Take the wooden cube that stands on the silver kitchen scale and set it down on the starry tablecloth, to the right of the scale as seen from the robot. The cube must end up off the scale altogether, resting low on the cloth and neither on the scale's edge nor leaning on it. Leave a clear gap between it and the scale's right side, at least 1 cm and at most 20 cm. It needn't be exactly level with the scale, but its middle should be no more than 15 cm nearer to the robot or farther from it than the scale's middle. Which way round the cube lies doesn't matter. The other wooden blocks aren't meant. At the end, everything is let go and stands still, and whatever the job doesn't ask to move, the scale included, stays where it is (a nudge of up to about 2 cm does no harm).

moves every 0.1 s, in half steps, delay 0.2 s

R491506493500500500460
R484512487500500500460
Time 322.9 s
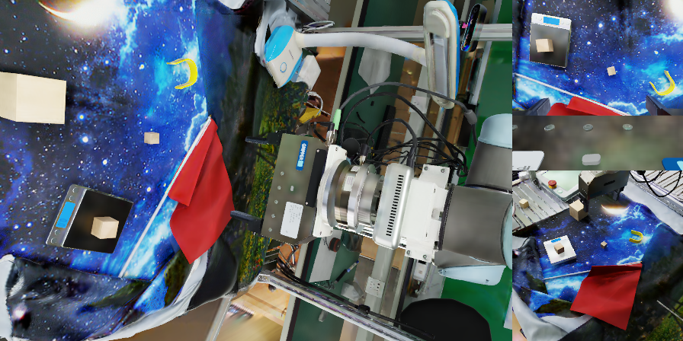C645 R599584201491600498460495409101

R478516481499500498471
R478516483501500497489
R476516483
R476514483
R476514481
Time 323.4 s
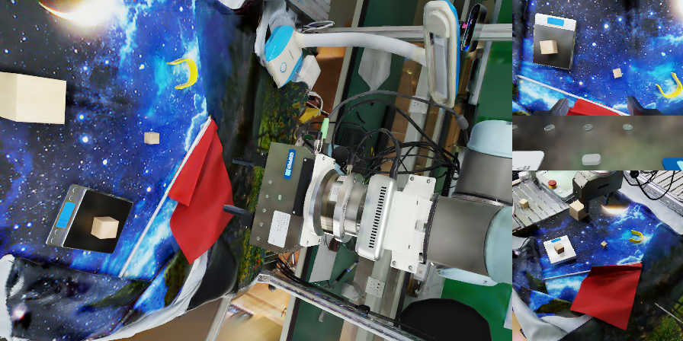C645 R595588197492600498460495409065

R476514481
R485510489
R486510491501498497500
R482512488
R478518483
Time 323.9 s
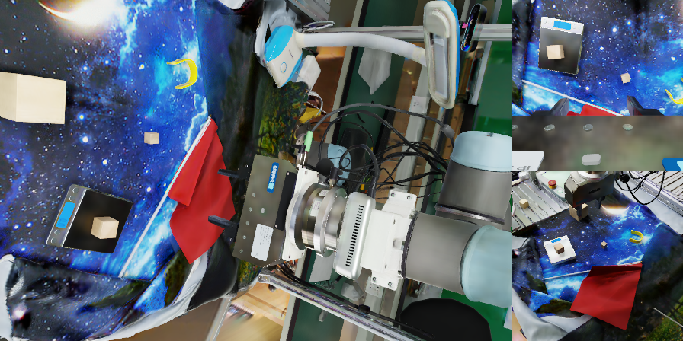C645 R591591195493600498460496408065

R478516483
R476516483
R478518483
R476518483
R478518483501500497500
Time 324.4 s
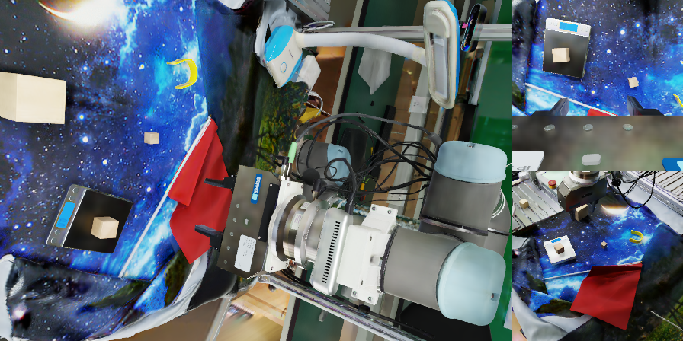C645 R586595191494600498461496408065

R485512489
R486510491
R485514489
R479520485
R479520485
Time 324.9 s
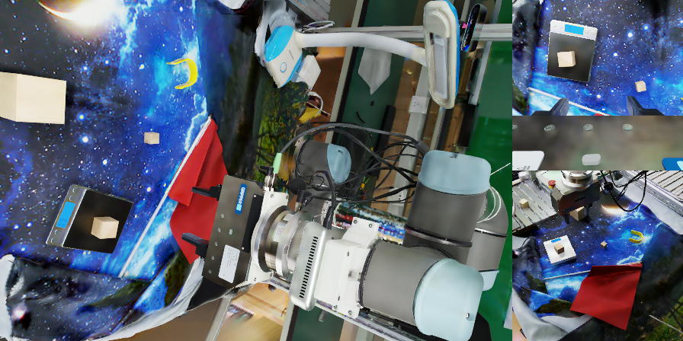C645 R583598187495600499461497408065

R479520485499500498500
R479520485
R479520485
R481522484502500499500
R485514489
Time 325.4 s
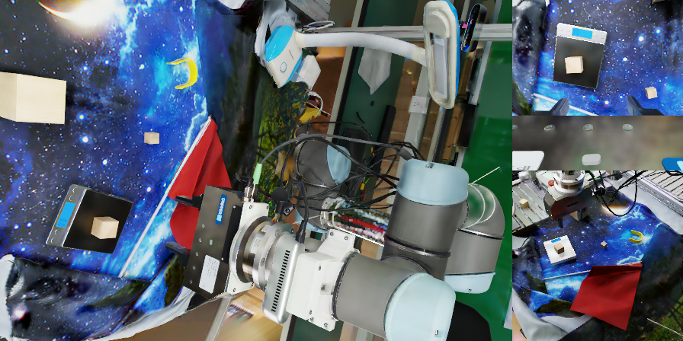C645 R578603184496600498460497408065

R486514491
R486516491
R482524488499498498500
R484526487
R484526487
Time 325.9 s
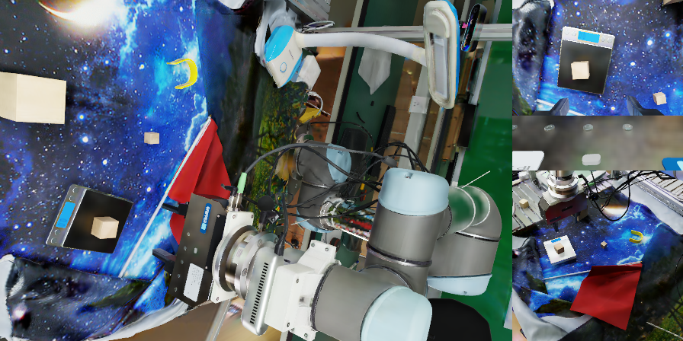C645 R575607181497600499461498408065

R484526487
R484528487501500497500
R484526487
R488516492
R492516495
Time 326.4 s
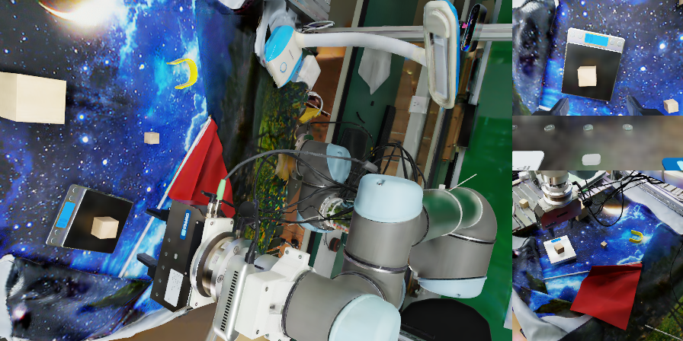C645 R572613178499600499461499408065

R494518496
R494524496
R496522495
R496520495
R496516495
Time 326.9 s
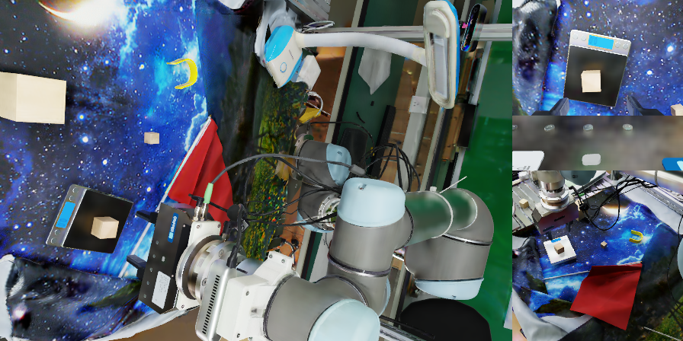C645 R570617177498600499461499408065

R497516497501500497500
R497514499
R497514499
R496510500
R497512497
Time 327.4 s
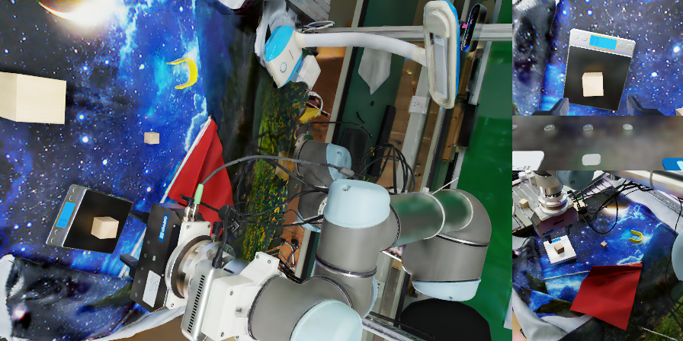C645 R570621177499600500461500408065

R497510497
R499510496
R499508498
R499508498
R497506499
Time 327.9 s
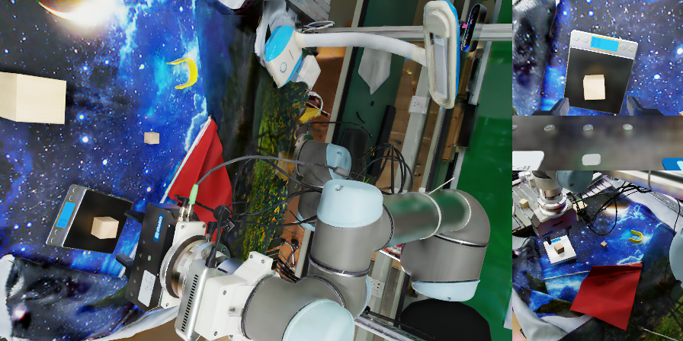C645 R569623176499600500461500408065

R497508499
R497506499
R497506499
R499506498
R499508498
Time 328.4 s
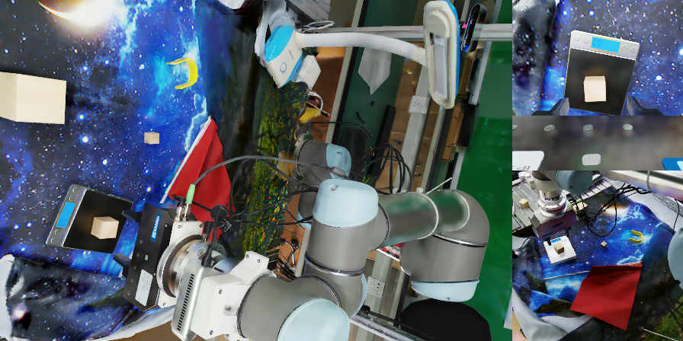C645 R569624176499600500461500408065

R499508498
R497508499
R497506499
R499506498
R499504498
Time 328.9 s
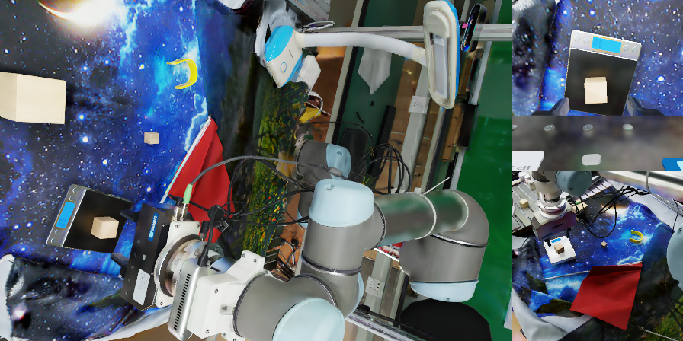C645 R568625176499600500461500408065

hold
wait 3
R500508500500498500500
R500516500
R502524499
R502522499
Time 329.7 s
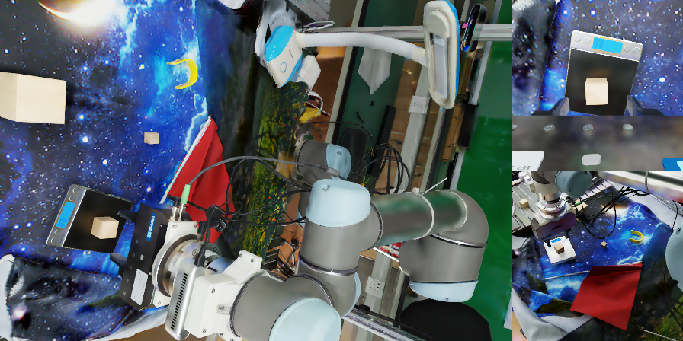C645 R568627176499600500462500408065

R502520499499498498500
R501518497
R501516497
R501512497
R502512499
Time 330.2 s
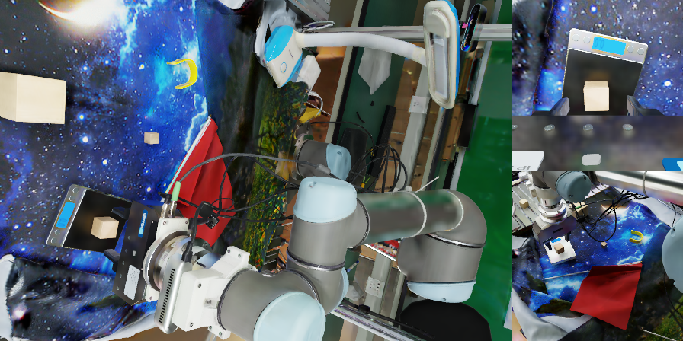C645 R568631175500600500463500407065

R502512499
R502512499
R502512499
R502510499
R502510499
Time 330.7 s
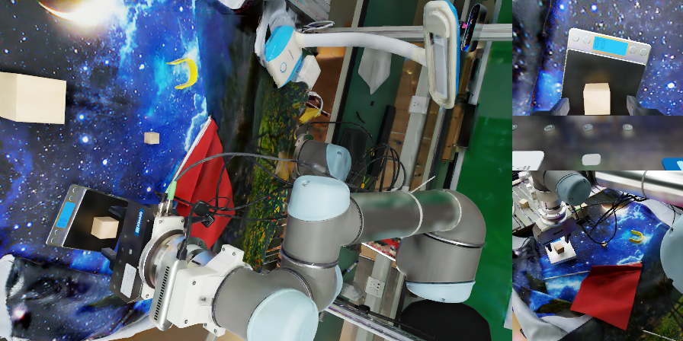C645 R568633175500600500463500407065

R502508499
R502508499
R502508499
R502508499
R502508499
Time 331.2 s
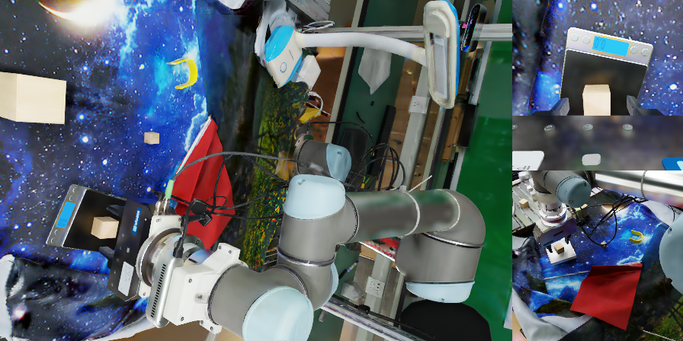C645 R568634175500600500463500407065

R502508499
R502508499
R502508499
R500508500
R502508499
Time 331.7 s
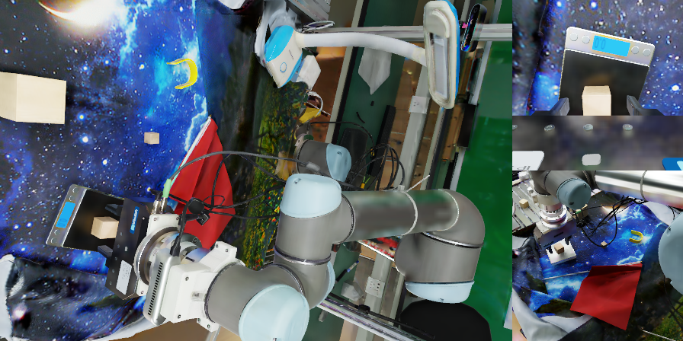C645 R568636175500600500463500407065

R502506499
R502504499
hold
hold
hold
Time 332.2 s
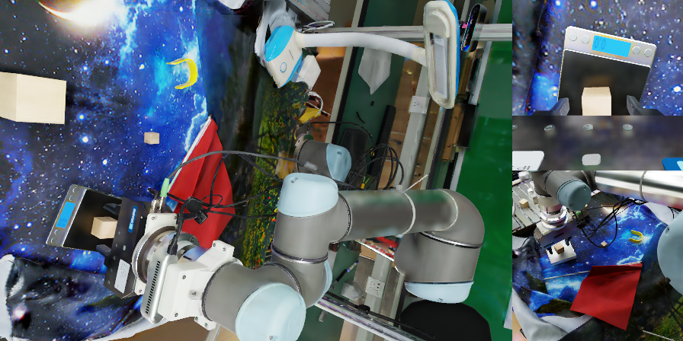C645 R568637175500600500463500407065

R500502500500498500460
R500500500500498500460
R500500500500498500460
R500500500500500500468
R500500500500500500471
R500500500500500500471
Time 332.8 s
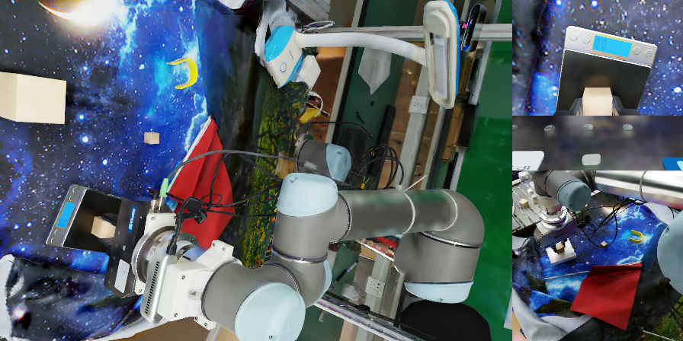C645 R568637175500600500463500407029

R500500500500500500471
R501488502
R501476504
R501464504
R500460504
R500466504
R498478505
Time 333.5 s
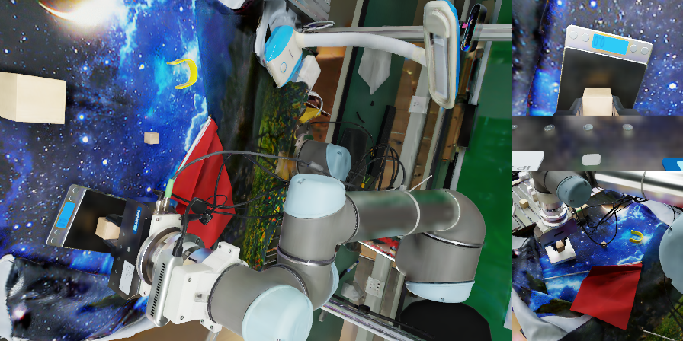C645 R569633176501600500463500407029

R497488503
R497494503
R499494503
R498494501
R498496501
hold
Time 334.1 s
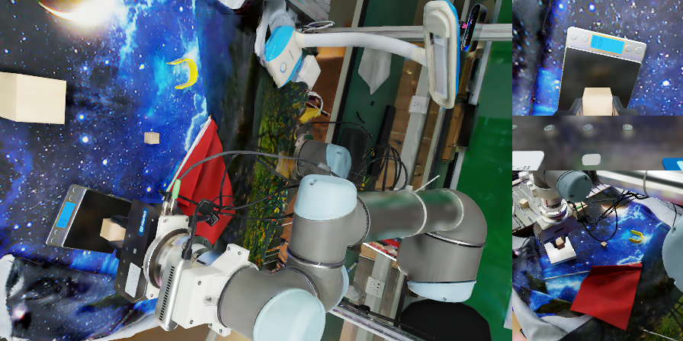C645 R569630176500600500463500407029

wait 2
R502496512
R507494523
R510494531
R511496530
R511498530
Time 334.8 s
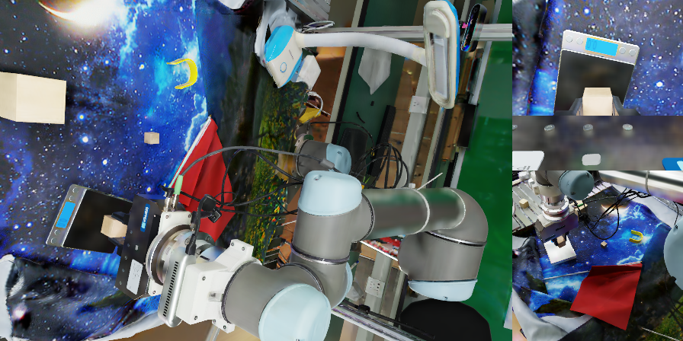C645 R569629180500600500463500407029

R512496532
R514496531
R512496525
R512502525
R510506526
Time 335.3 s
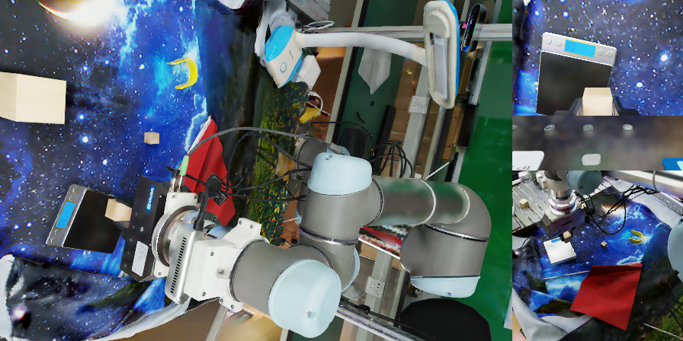C645 R572628186500600500463500407029

R512506532
R510506531
R512506532
R511506530
R512506532
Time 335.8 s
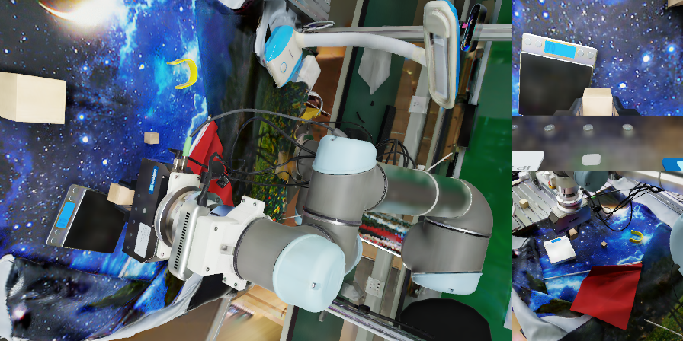C645 R574628193500600500463500407029

R508506527
R509514522
R507520519
R510524520
R507524519
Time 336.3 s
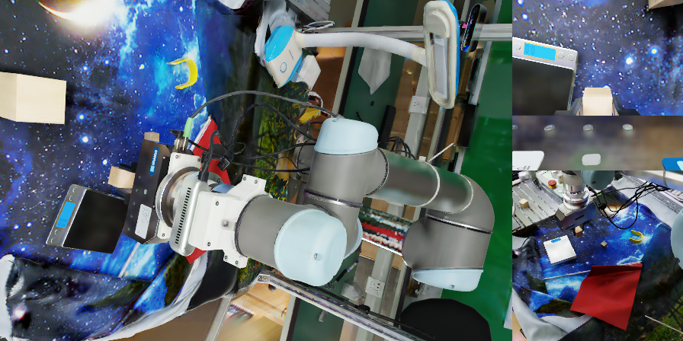C645 R575630199500600500463500407029

R508524516
R505522513
R507520512
R506520510
R506518510
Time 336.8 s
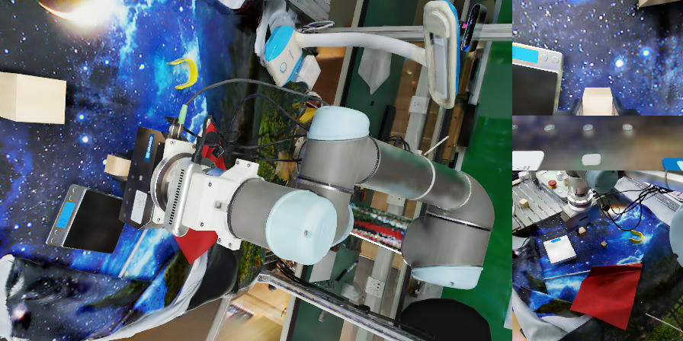C645 R576634203500600500463500407029

R505516509
R505516509
R505514507
R503514503
R503514501
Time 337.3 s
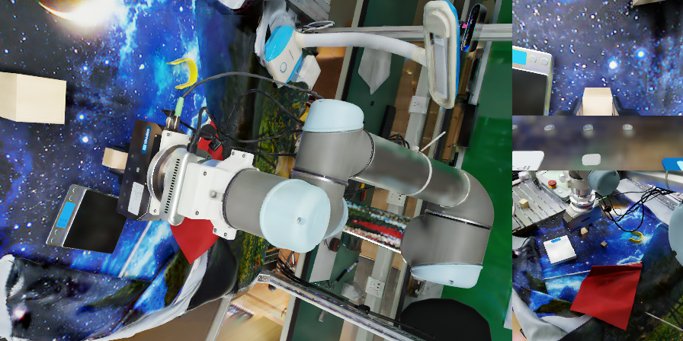C645 R577636205500600500463500407029

R502516499
R503514501
R503514501
R503512501
R502512499
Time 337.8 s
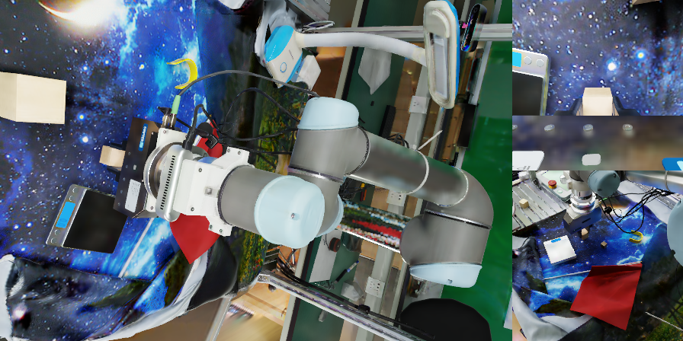C645 R577638205500600500463500407029

R502512499
R504512499
R504512499
R504512499
R503512501
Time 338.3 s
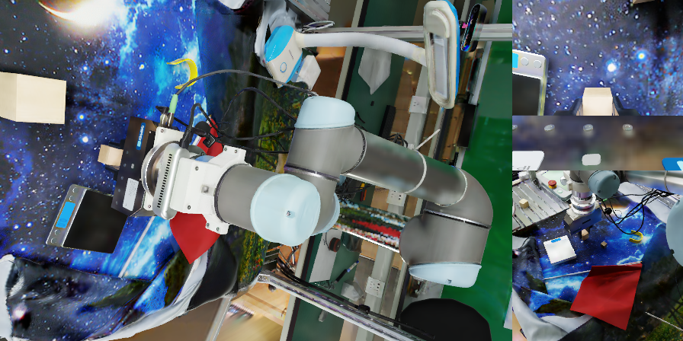C645 R577639205500600500463500407029

R503512501
R503512501
R502512499
R502512499
R502508499
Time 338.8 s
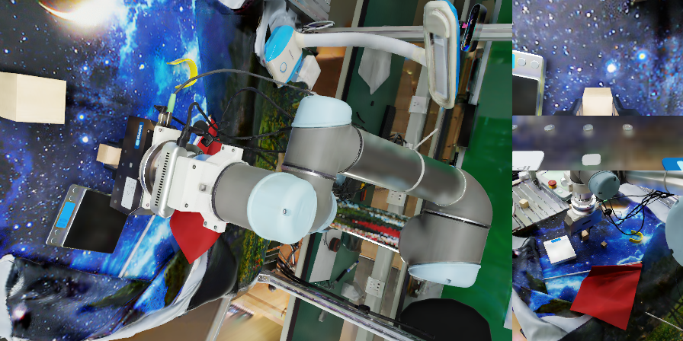C645 R577640206500600500463500407029

R504506499
R504506499
R504506499
hold
hold
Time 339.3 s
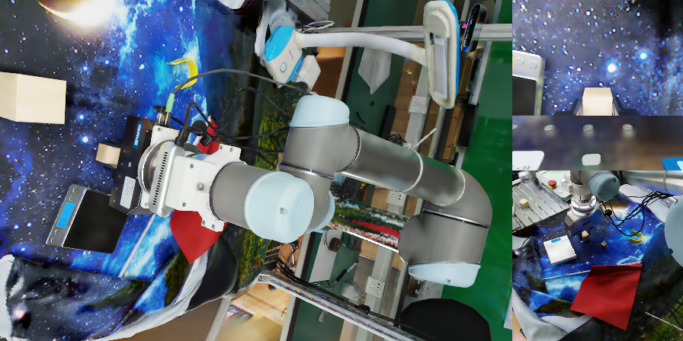C645 R578641205500600500463500407029

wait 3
R500500500500500500536
R500500500500500500536
R500500500500500500529
R500500500500500500510
hold
hold
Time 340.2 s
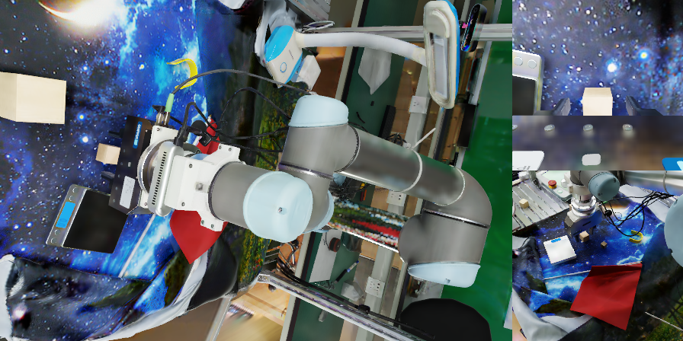C645 R578641205500600500463500407063

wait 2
R500488500
R500476500
R498464501
R496460501
R498462501
R498462501
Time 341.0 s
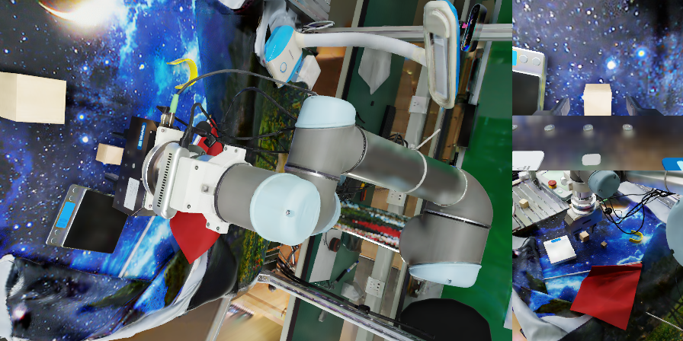C645 R578637205501600499463500407064

R498462501
R498466501
R498466501
R498466501
R498462501
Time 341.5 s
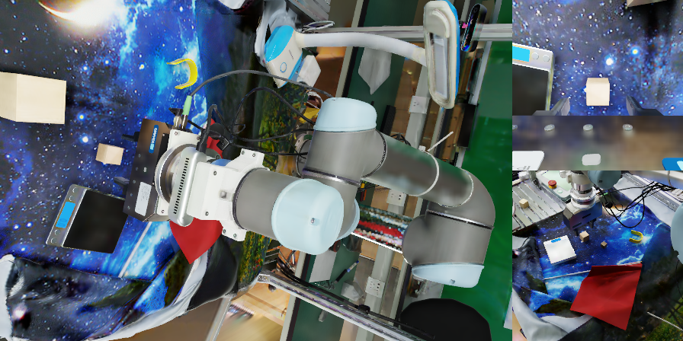C645 R578631205501600499463500407064

R498462501
R498460501
R499460503
R501460502
R498468501
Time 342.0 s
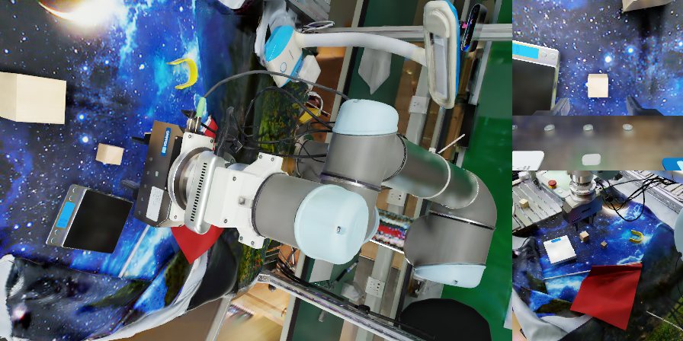C645 R578623205501600499463500407064

R498480501
R498490501
R500494500
R499494498
R499494498
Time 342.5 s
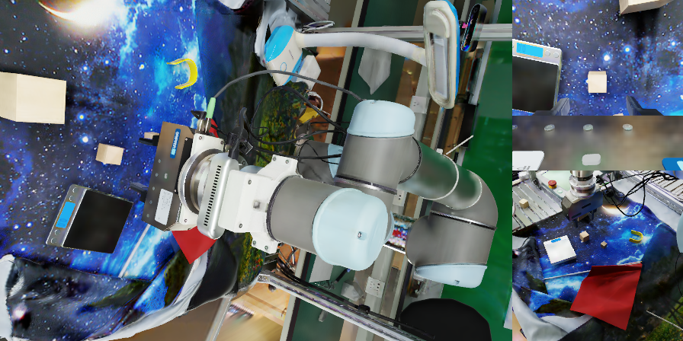C645 R578619206500600500463500407064

R500496500
hold
hold
hold
hold
hold
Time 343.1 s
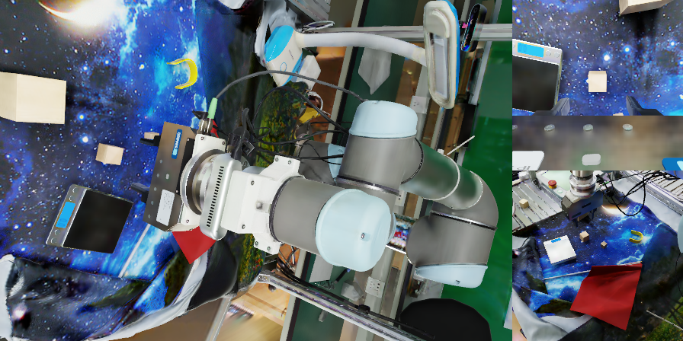C645 R578619205500600500463500407064

hold
hold
hold
hold
hold
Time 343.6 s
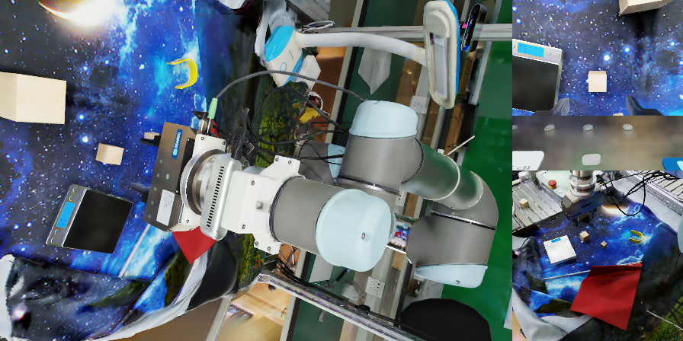C645 R578619205500600500463500407064

hold
hold
hold
hold
hold
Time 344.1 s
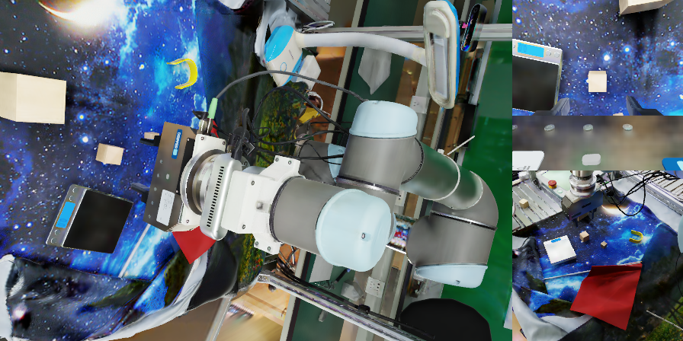C645 R578619205500600500463500407064

done
